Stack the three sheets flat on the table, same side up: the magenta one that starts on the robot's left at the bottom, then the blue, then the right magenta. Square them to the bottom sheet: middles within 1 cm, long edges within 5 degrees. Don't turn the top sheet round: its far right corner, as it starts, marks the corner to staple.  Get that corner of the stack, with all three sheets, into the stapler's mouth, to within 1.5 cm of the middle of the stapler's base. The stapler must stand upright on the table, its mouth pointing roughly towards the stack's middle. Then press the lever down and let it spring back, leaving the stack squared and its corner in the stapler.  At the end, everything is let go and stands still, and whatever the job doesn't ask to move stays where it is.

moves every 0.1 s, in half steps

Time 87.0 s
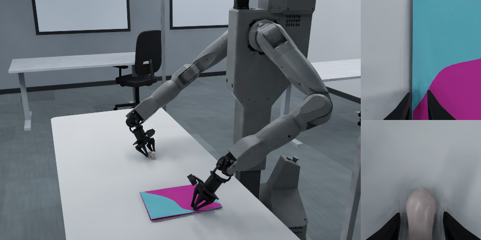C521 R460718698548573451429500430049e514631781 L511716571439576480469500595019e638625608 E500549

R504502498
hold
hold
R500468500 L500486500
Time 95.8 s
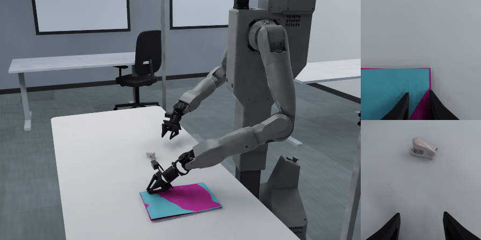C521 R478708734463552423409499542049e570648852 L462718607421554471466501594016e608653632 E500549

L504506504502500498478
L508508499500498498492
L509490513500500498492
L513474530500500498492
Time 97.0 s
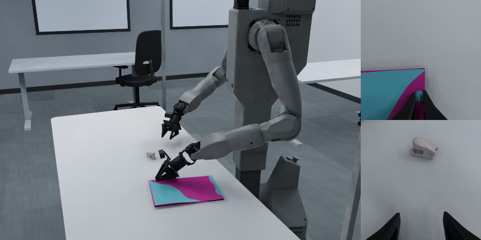C521 R478708734463552423409499542049e570648852 L470716632420557484481500598009e617653633 E500549

L509484559500512504492
L511482580500516504492
L507486559500512502492
L506484551500510502492
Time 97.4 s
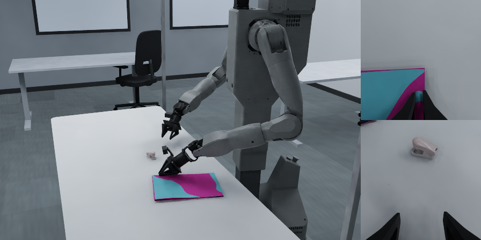C521 R478708734463552423409499542049e570648852 L473717644419558490489501599009e620653634 E500549

L506482557500512504492
L510480576502516504492
L508486555502512502492
L509486549500510502492
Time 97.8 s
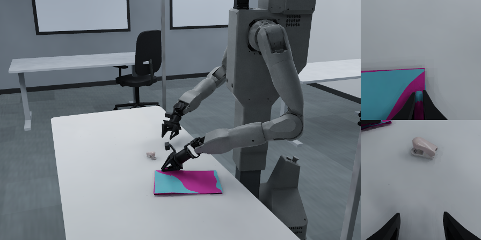C521 R478708734463552423409499542049e570648852 L476716655419558497496500600009e621653635 E500549

L508482557500512504492
L510480574500516504492
L508486557502512502492
L506486553502510502492e506504515
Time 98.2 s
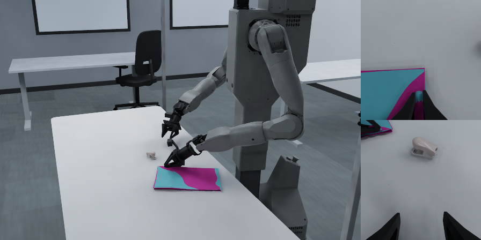C521 R478708734463552423409499542049e570648852 L479716667419558504505500600009e623653636 E500549

L506482555500512502492e506504517
L507482565502512504492
L507484559502512504492
L505486545502508502492
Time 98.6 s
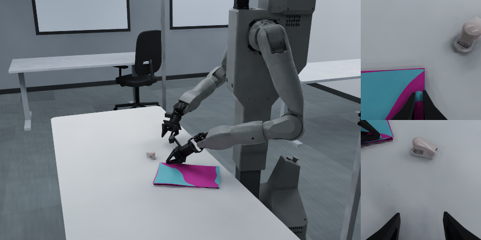C521 R478708734463552423409499543049e570648852 L481716676419559508511501599009e624654638 E500549

L502482534502508502492
L499482528502506504492
L498482522500506504492
L496484520
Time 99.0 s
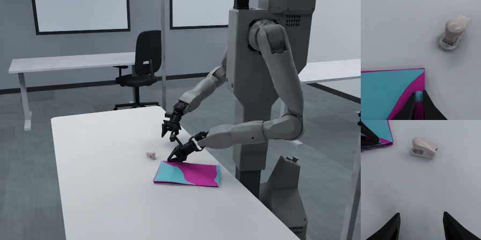C521 R478708734463552423409499543049e570648852 L482716681420559512515500599009e624654638 E500549

L496482520
L496482518502504504492
L496482522502504504492
L496484516
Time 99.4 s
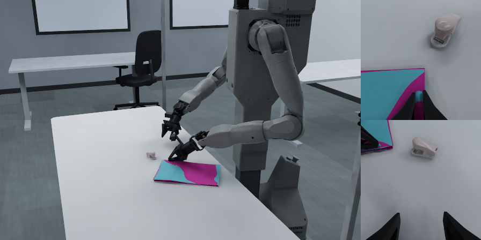C521 R478708734463552423409499543049e570648852 L483716684420559513516500599009e624655639 E500549

L493482511
L493482507
L492482503
L492482503
L492482503
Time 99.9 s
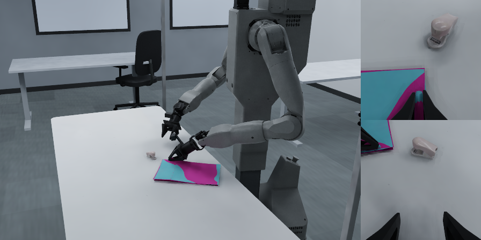C521 R478708734463552423409499543049e570648852 L483716685420559514517500599009e624655639 E500549

L492482503
L494486501
L496490500
L498492500
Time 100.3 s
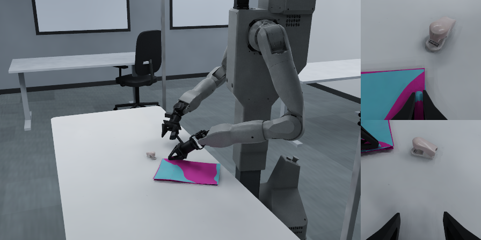C521 R478708734463552423409499543049e570648852 L483715686420558514517500599009e624655639 E500549

L498494500
hold
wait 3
L488496503
L475496505
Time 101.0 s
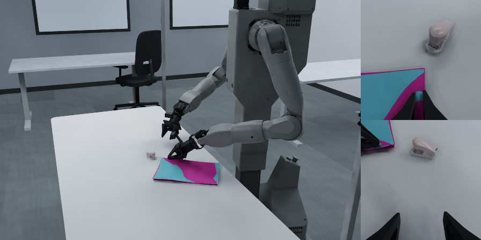C521 R478708734463552423409499543049e570648852 L481714686419558514517500599009e623655640 E500549

L465492506
L465496508
L469498511
L469500511
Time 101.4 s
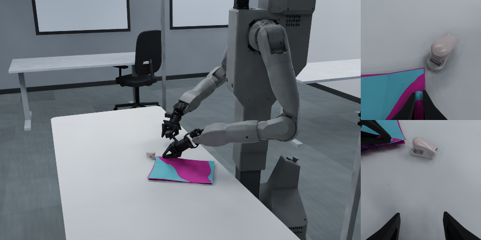C521 R478708734463552423409499543049e570648852 L475713687419557514517500599009e618657642 E500549

L472498513
L478498516
L484500518
L488502519
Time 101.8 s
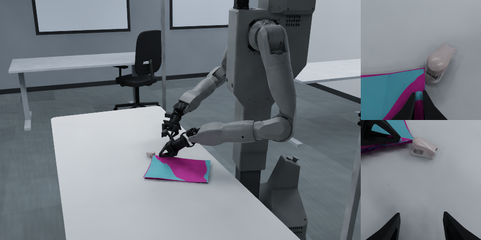C521 R478708734463552423409499543049e570648852 L470713689419557514517500599009e614659644 E500549

L488504519
L486502517
L489506511
L493510509
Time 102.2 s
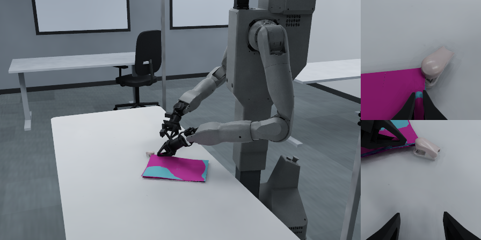C521 R478708734463552423409499543049e570648852 L468713692419557514517500598009e612660646 E500549

L497514508
L497514508
L493508509
L491502511
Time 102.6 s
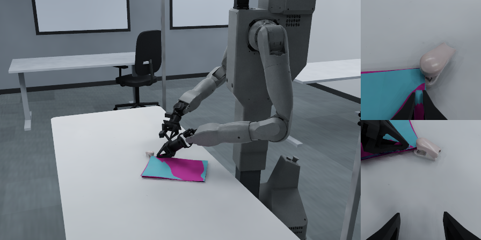C521 R478708734463552423409499543049e570648852 L467716693419558514517500599009e610660647 E500549

L490500513
L492500515
L495500509500502498514
L498500504500502498512
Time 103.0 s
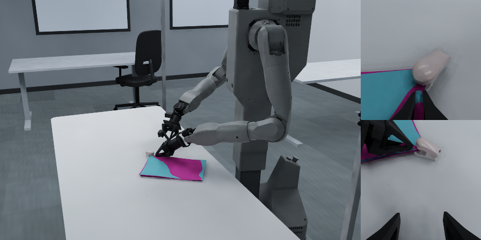C521 R478708734463552423409499543049e570648852 L466715695419557515518500598014e609661649 E500549

L500502498500500500510
L502504498
L504504498
L502502498
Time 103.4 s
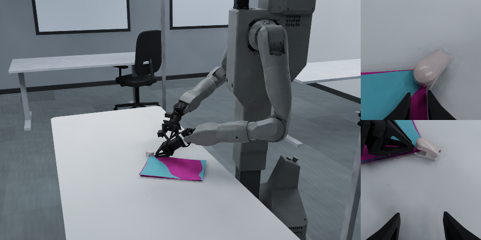C521 R478708734463552423409499543049e570648852 L465715695419557514518500598019e608661649 E500549

hold
hold
L502486500
L502470500
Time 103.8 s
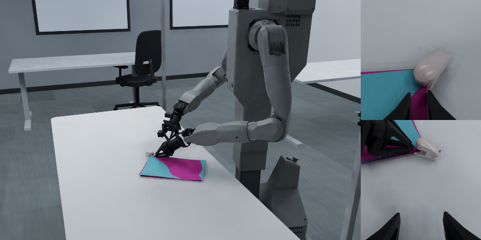C521 R478708734463552423409499543049e570648852 L466715695420557515518500598019e608661649 E500549

L498448504
L494432501
L488454499500500500490
L486480500500500500490e493502511
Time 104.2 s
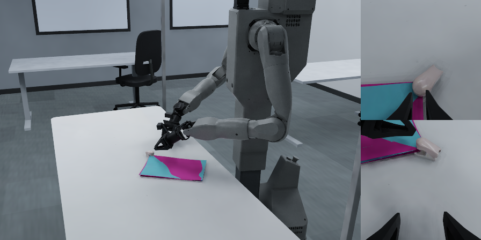C521 R478708734463552423409499543049e570648852 L464706696419557515518500598011e608661648 E500549

L486500502500500500494e490504517
L491502507
L489498507
L485494504
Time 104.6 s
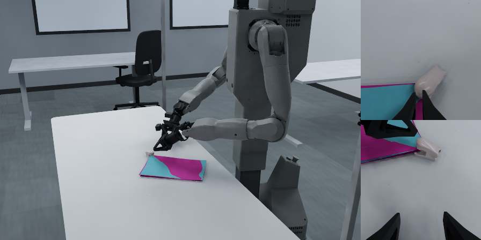C521 R478708734463552423409499543049e570648852 L463707696420558515518500598007e607661649 E500549

L485492506
L491492507
L497496506
hold
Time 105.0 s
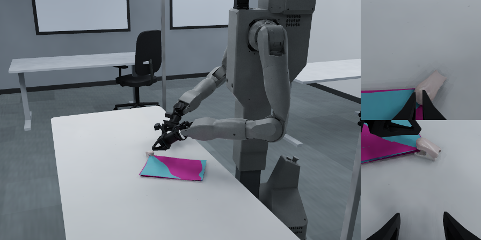C521 R478708734463552423409499543049e570648852 L461707696419557515518500598007e606661650 E500549

L500496502
L500496502
L500496502
L500496502
L500496502
hold
L498496500
L498496500
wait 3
L494498501
L487500505
L481500508
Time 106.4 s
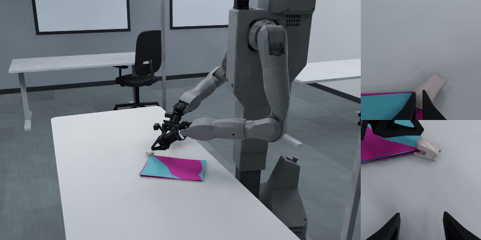C521 R478708734463552423409499543049e570648852 L460707697419557515518500598007e605662651 E500549

L481500508
L481502508
L483506506
L489512505
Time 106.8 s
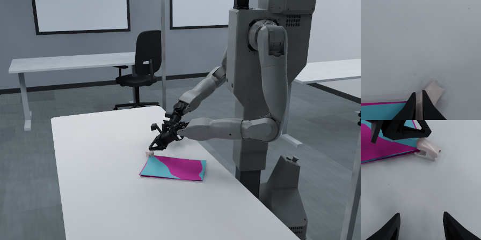C521 R478708734463552423409499543049e570648852 L457708699419557515518500598007e601662653 E500549

L494514501
L502516498
L507516495
L511518493
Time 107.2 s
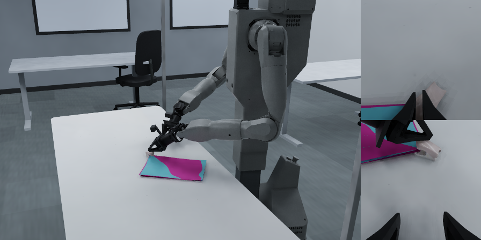C521 R478708734463552423409499543049e570648852 L456710699419556515518500598007e601662653 E500549

L513522491
L515526492
L517530494
L521536494
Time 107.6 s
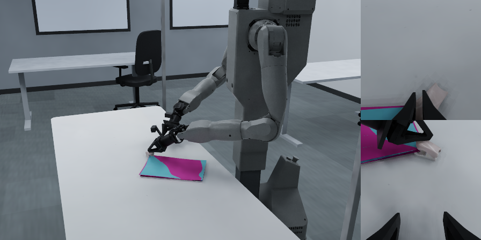C521 R478708734463552423409499543049e570648852 L455710698417554515518500598007e601663653 E500549

L523540496499500494500
L524544499499500492500
L526548499499500492500
L528554497499500492500
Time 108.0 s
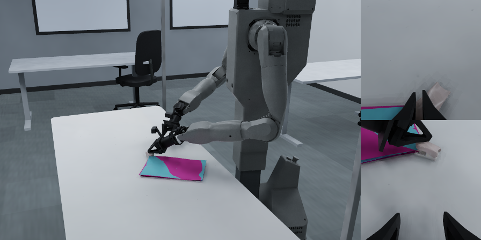C521 R478708734463552423409499543049e570648852 L455711697416552514517500599007e602663653 E500549

L532558498497500490500
L536564498497502488500
L538568500498502486500
L540574500500502484500
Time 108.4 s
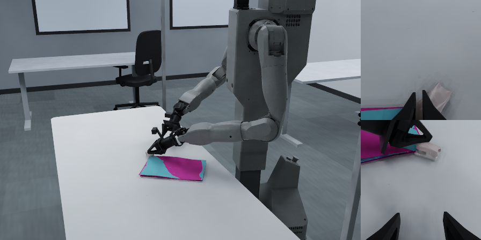C521 R478708734463552423409499542049e569648852 L455712697415550514517501599007e602663653 E500549

L544580499498502484500
L500500500500500500500
L500500500500500500500
L506508499
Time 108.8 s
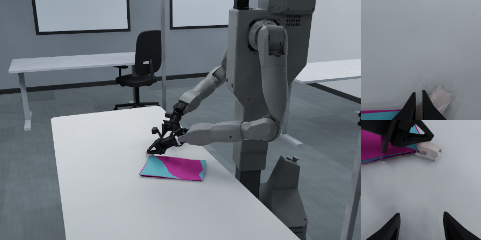C521 R478707734464552423409499542049e569648852 L454711697414548514517501599007e602663654 E500549

L508512499
L508496501
L508478503
L506456501
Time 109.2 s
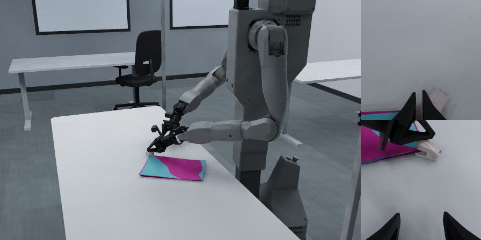C521 R478707734464552423409499542049e569648852 L455708699415550515518500598007e602662653 E500549

L504442498
L523424497500500500540
L540414488500498500540
L572428488500500500529
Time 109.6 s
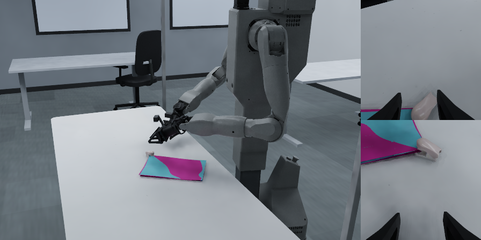C521 R478707734464552423409499542049e569648852 L459693698414549515517500599043e606661650 E500549

L591448492498500498510
L567478494e562490485
L532500498e530498499
L506506499
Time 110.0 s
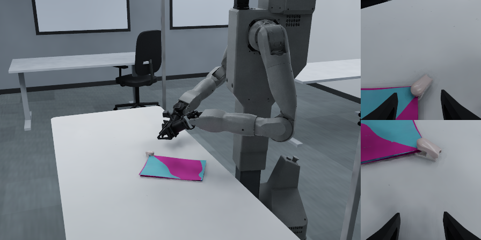C521 R478707734464552423409499542049e569648852 L470689698415551515517501598049e616660647 E500549

L498498496
L500498496
L500498496
L500500496
hold
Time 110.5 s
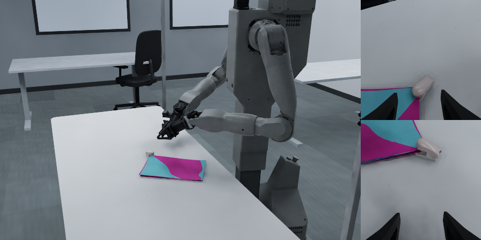C521 R478707734464552423409499542049e569648852 L469688697415550514517501599049e616660648 E500549

hold
hold
hold
hold
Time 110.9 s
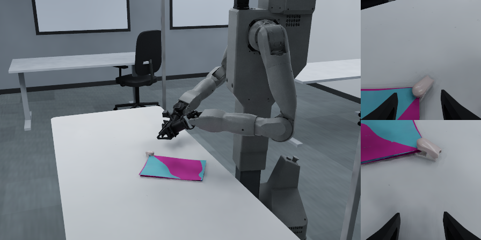C521 R478707734464552423409499542049e569648852 L469689697415550514517501599049e616660648 E500549

hold
hold
hold
hold
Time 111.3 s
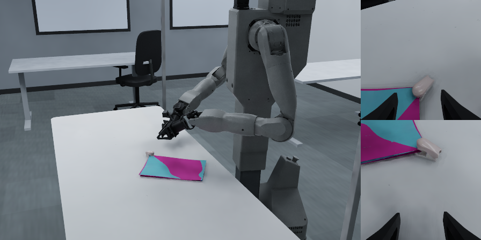C521 R478707734464552423409499542049e569648852 L469689697415550514517501599049e616660648 E500549

hold
hold
hold
hold
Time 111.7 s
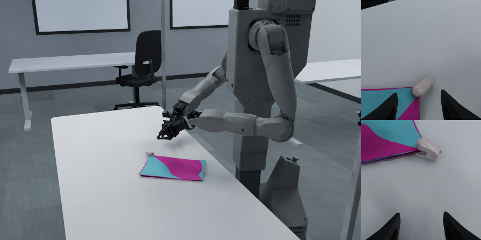C521 R478707734464552423409499542049e569648852 L469689697415550514517501599049e616660648 E500549

done
